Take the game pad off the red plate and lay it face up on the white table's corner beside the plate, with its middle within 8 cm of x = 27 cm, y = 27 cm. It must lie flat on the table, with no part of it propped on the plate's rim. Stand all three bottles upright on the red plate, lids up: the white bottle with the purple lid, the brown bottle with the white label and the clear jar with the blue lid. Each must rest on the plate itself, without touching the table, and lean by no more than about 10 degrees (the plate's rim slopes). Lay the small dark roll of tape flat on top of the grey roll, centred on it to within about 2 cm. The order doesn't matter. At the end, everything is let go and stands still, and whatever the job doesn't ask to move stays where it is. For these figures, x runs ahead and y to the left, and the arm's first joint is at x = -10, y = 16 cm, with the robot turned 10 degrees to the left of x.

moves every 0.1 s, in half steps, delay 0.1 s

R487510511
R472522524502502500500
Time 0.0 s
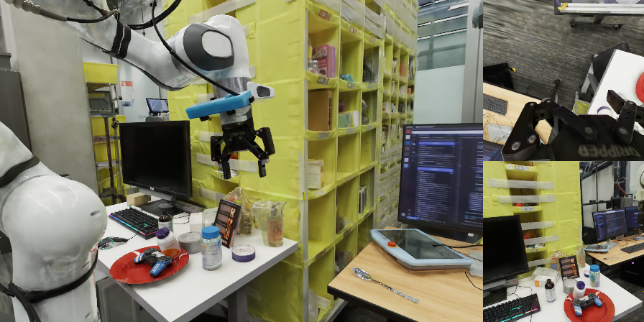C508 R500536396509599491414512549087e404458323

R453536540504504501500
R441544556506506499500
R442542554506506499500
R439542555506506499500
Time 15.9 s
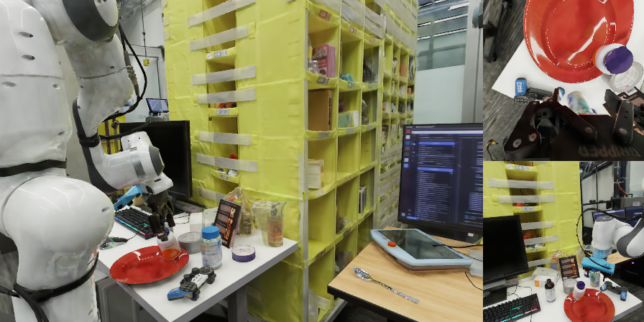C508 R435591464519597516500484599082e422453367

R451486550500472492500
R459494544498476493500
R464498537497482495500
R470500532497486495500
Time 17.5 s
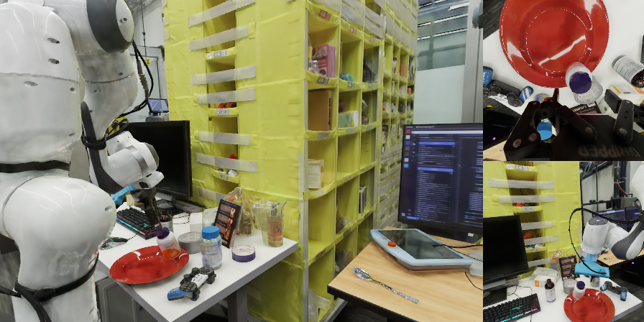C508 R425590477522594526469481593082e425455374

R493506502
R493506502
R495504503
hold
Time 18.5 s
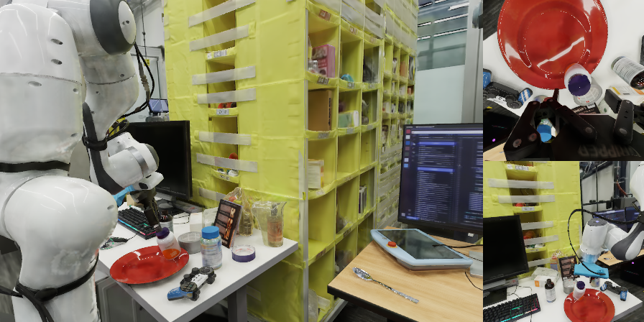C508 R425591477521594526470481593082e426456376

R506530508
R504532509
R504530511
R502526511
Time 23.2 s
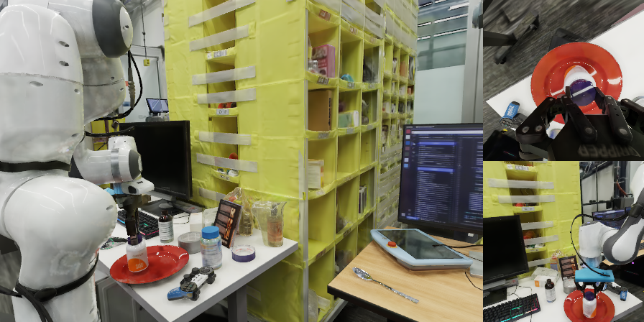C508 R407597463501600502473498596046e424456376

R499510485494496501490
R498510489496496501490
R498510491
R499508494
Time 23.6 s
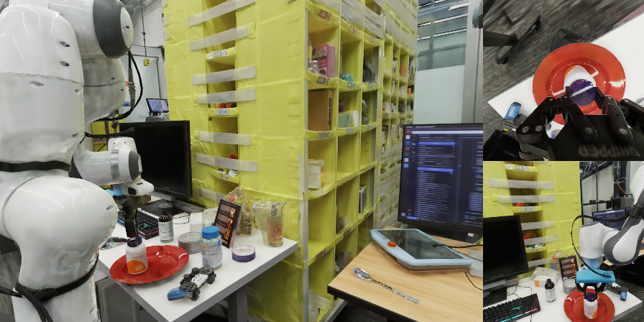C508 R407598462501600501472499596046e424456376

R499506496
R499504498
hold
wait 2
R500498498498500501540
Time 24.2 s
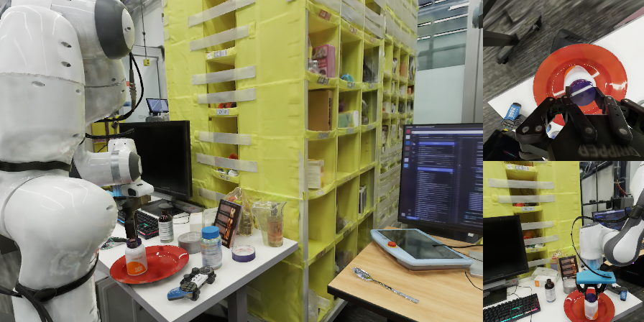C508 R407599462501600500472500596046e424456377

R500494500498500501540
R500484500498500501540
R498476500498498501533
R510464500498498501523
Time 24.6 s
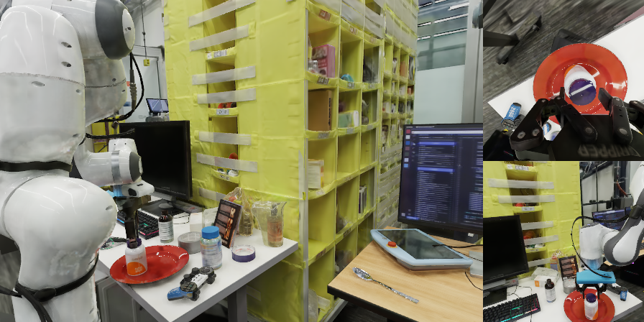C508 R407599462500600500472500596073e424456376

R521452499498498501514
R550450498496498499505
R573450497
R565462495
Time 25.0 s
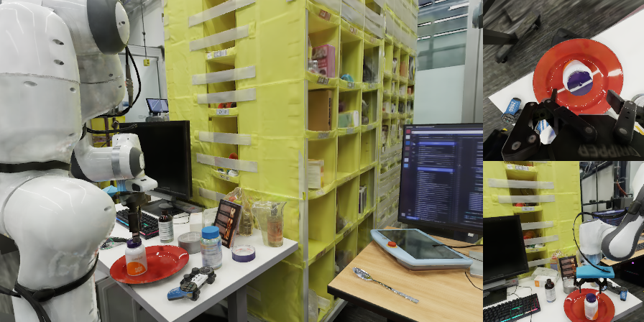C508 R411595463500600501472499596087e423455374

R573470495
R577476496
R583480497495500503500
R588480501495500505500
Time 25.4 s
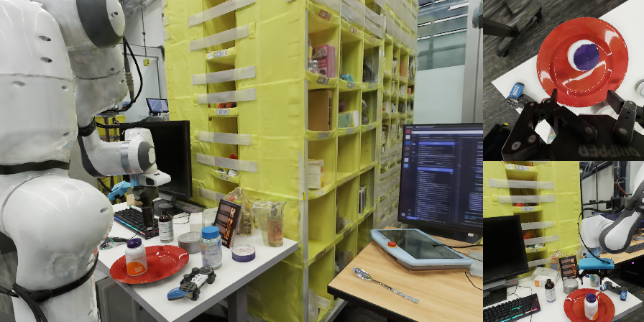C508 R423592464502600501472499596087e423454371

R590482501495500505500
R586482502495498505500
R583482504495498505500
R583484504495498505500
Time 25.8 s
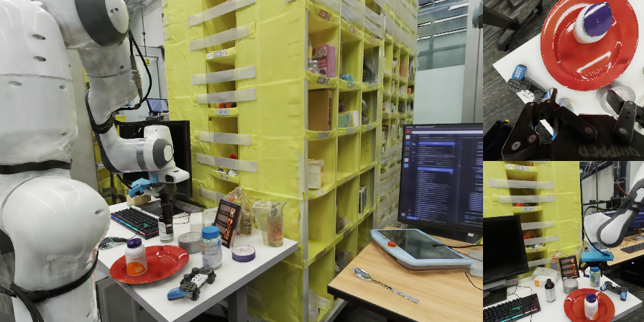C508 R438590465502600501472499596087e426454371

R583486505497498505500
R584490508496498507500
R583492507494498507500
R576494508494498507500
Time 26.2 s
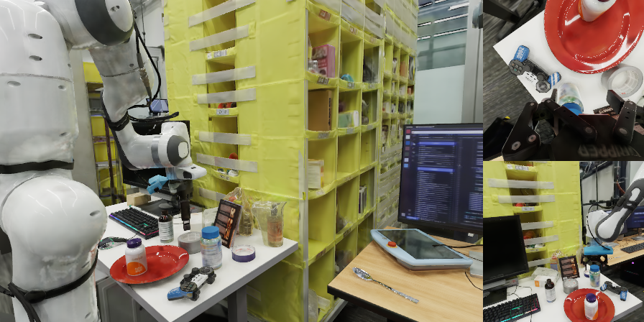C508 R452588465502600502473499596087e428454371

R555494509495496505500
R546496507495496505500
R537496507495496505500
R536494504495496505500
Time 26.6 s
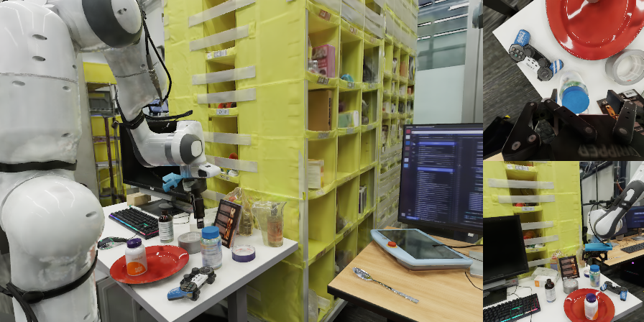C508 R462587466501600502473498596087e432455372

R534494504495496503500
R528496503495496503500
R522496501495496503500
R520496501493496502500
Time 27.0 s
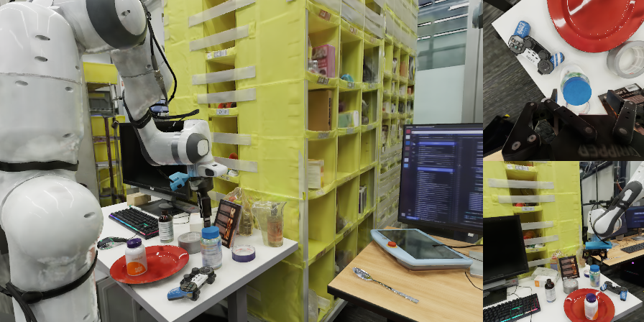C508 R467587467501600502473498596087e434456373

R520496501493496502500
R520496501495496503500
R516496502495496505500
R510498500495496505500
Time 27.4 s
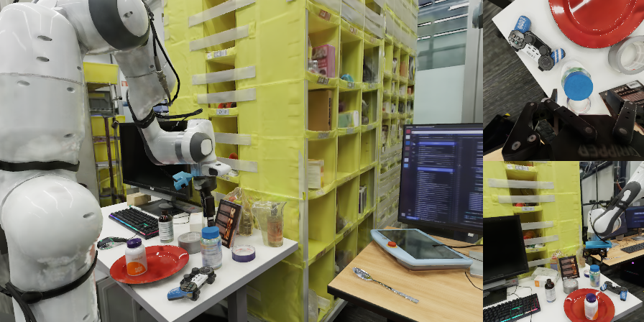C508 R470587467501600502473498596087e435456374

R504498499495496505500
R500498500495496503500
R499498498495496503500
R499496498495496503500
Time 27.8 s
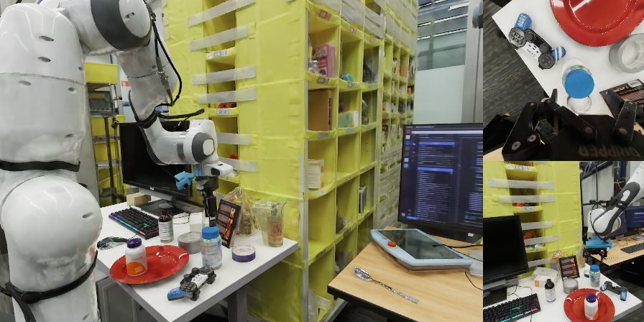C508 R470587467501600502473499596087e436456374

R498496500495496503500
hold
hold
hold
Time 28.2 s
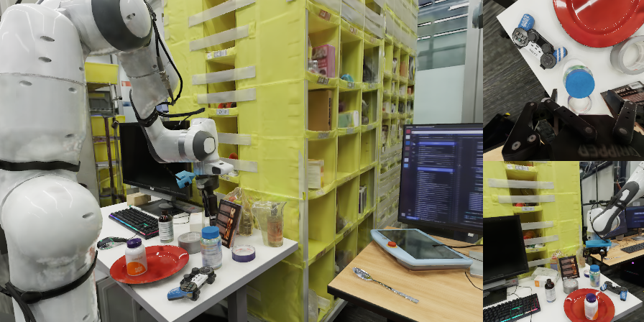C508 R471586467500600500471500596087e436456374

hold
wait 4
R498514500
R498526500
R498536501
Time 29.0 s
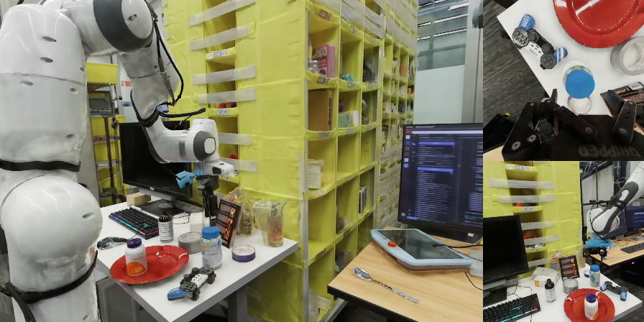C508 R470587467500600499471501596087e436457375

R500538502
R501536504
R503532505
R503528505505500495500
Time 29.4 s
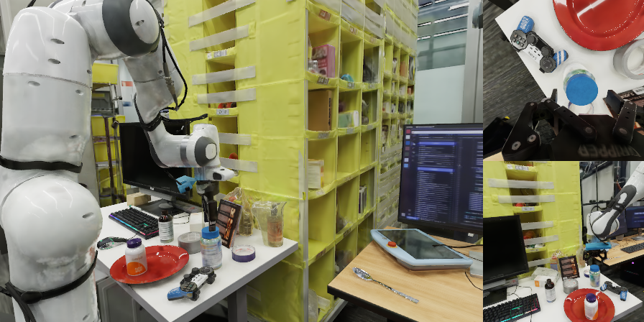C508 R470591467497600498471501596087e439458377

R503526505505502495500
R503524503503502495500
R504520501503502495500
R501514502503502495500
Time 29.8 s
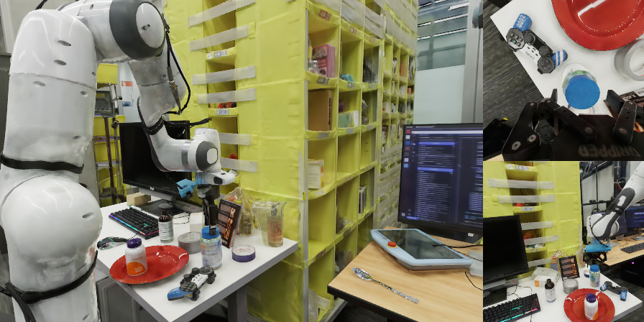C508 R470594467497600498471501596087e440459378

R501510502504502493500
R501506502504502493500
R501504502504502493500
R501504502503502495500
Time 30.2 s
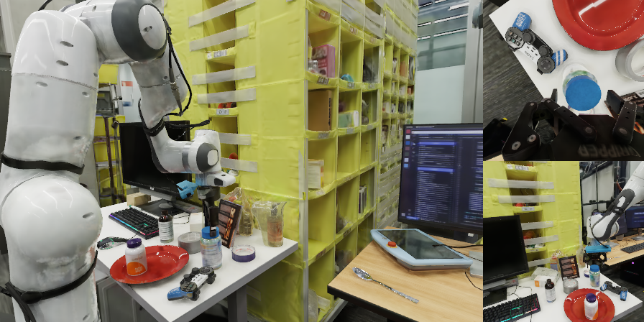C508 R470595467497600499470500596087e441459379

R500504500503502495500
hold
hold
hold
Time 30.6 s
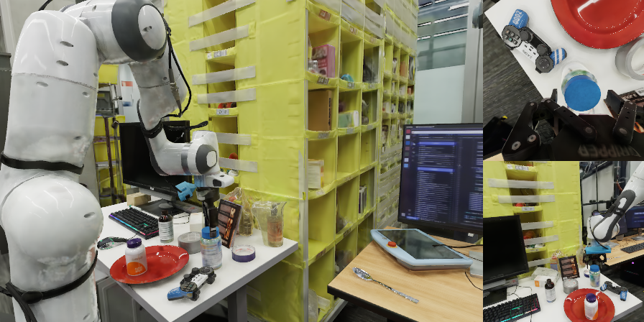C508 R470596467499600500471500596087e441459379

hold
hold
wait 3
R500498498500500500460
R500498498498500500460
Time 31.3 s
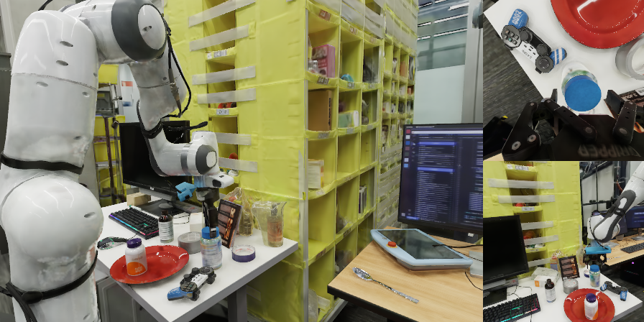C508 R470596467500600500471500596085e441459379

R499500498498500500460
R499500498498500500460
R499500498498500501460
R499500498498500501460
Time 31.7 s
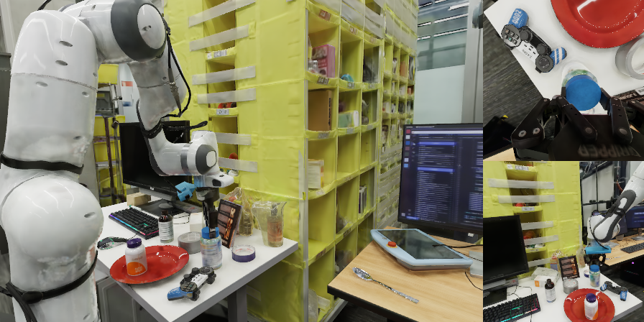C508 R470596467500600500471500596059e440459379

R499500498498500501460
R499500498498500501460
hold
hold
hold
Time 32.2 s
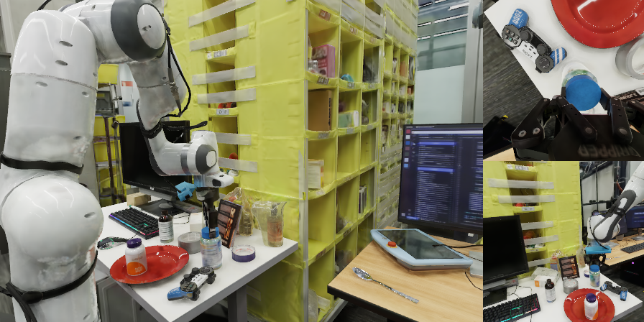C508 R470596467500600500471500596059e440459379

hold
R500478502
R500456502
R493418504
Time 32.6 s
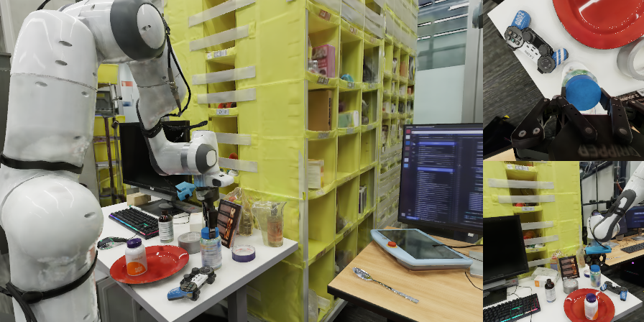C508 R470596466500600498471502596059e440459378

R486384509
R457388508506498499490
R431406506506496499490
R411430501506496499490
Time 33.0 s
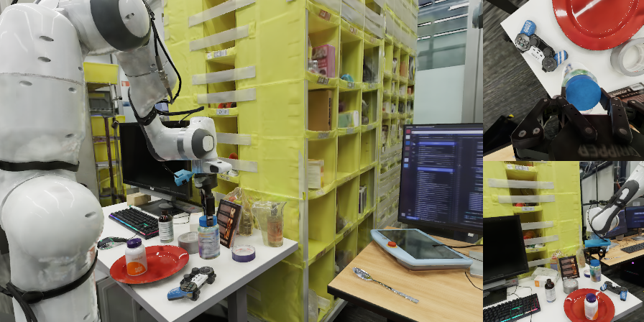C508 R468584467500600497473502596059e434456373

R402470495506496501490
R403496491
R406516490
R431516496506502499490
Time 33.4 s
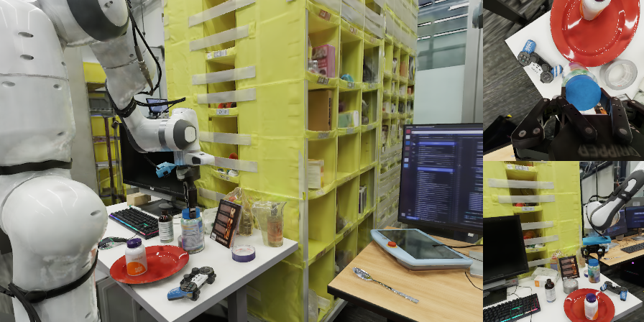C508 R453579466499600497470502595059e427454368

R432520502508504500490
R431522506508504500490
R421526506510504500490
R432520508510502500490
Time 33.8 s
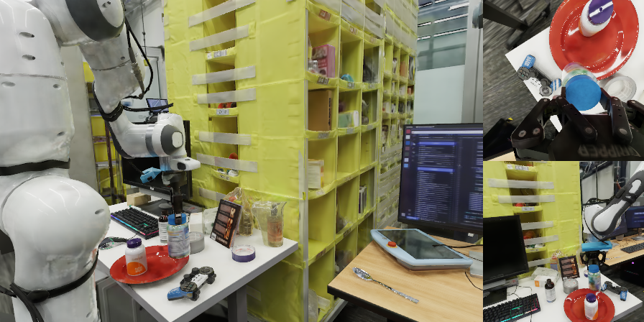C508 R441583464500600496470504595059e424453368

R440528508510502500490
R452530511510504500490
R458534513508504500490
R464534514508502502490
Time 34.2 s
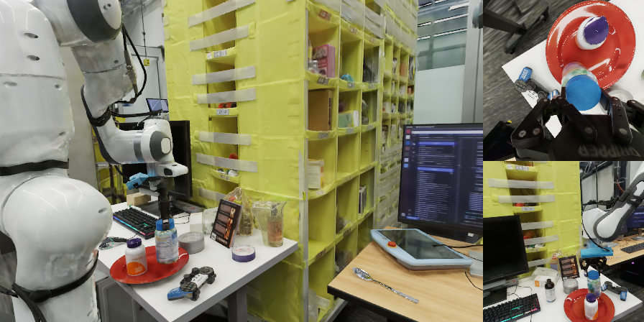C508 R433586463500600497471503596059e423454368

R470532515508500500490
R477528517508500500490
R485520519508500500490
R491518519508500500490
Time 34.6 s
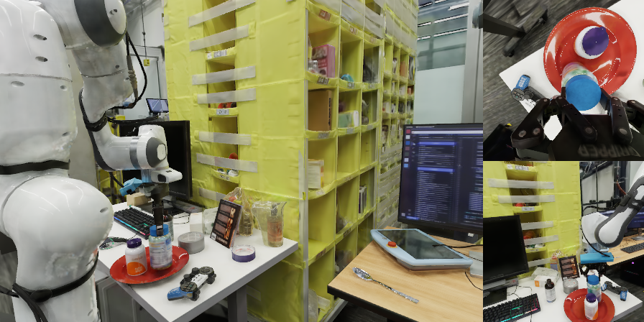C508 R429591462499600497471503596059e424454371

R495518519508500500490
R497520520508500500490
R498516518508500500490
R498516518508500500490
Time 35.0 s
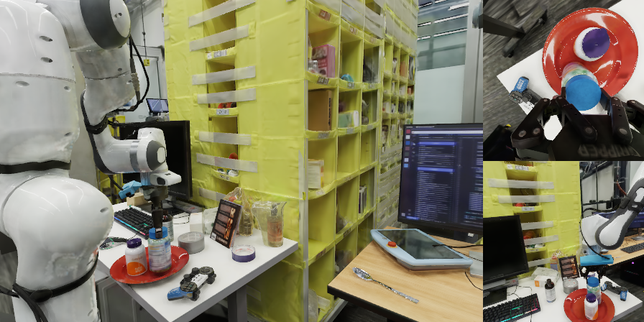C508 R428593463499600497471503596059e425455372

R500514518509500498490
R500512518509500498490
R500510518508500500490
R500508518508500500490
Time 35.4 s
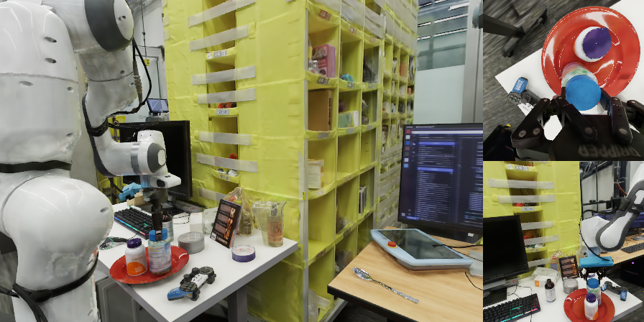C508 R428594463499600497471503596059e426455373

R500506518508500500490
R502504519508500500490
R502504519508500500490
R502504519508500500490
R501504515506502499490
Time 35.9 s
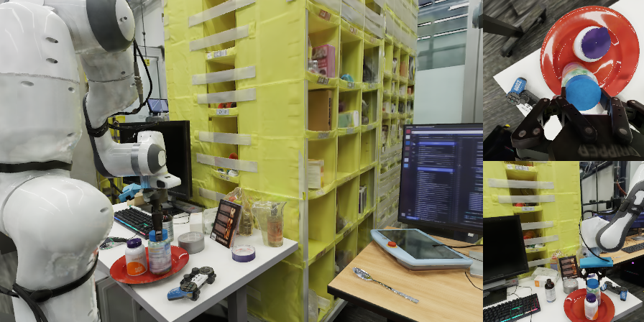C508 R428595463499600498471502596059e426455374

R502502509
R501502502
hold
hold
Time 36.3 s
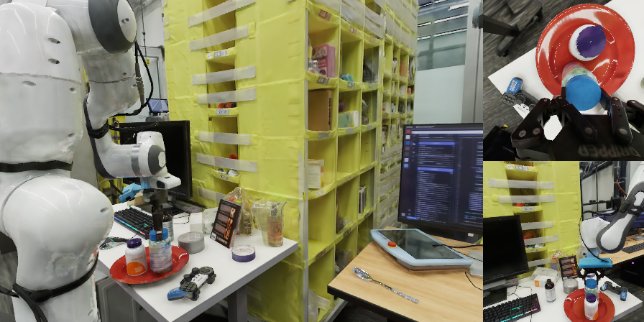C508 R427595465500600500472500596059e427455375

hold
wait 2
R500498498500500500522
R500494498500498500522
R500486498500498500522
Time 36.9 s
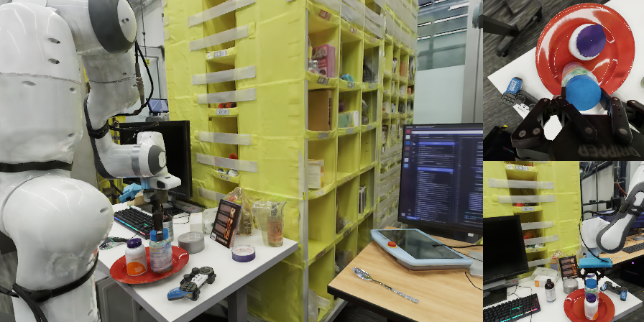C508 R428595465499600500472499596063e427455375

R499478498500498500515
R497460503500498500506
R496444509
R488436532
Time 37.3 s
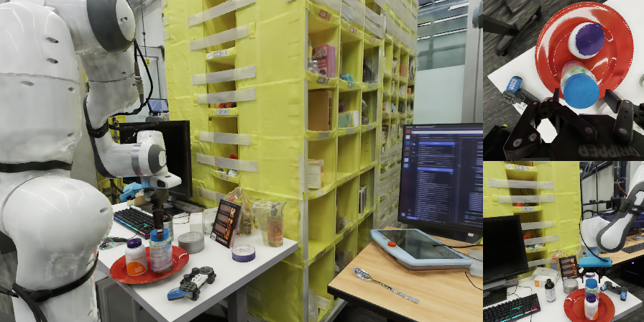C508 R428593466500600502473498596081e426455374

R483434554
R481450547495498503500
R477468560495498505500
R473484572493500504500
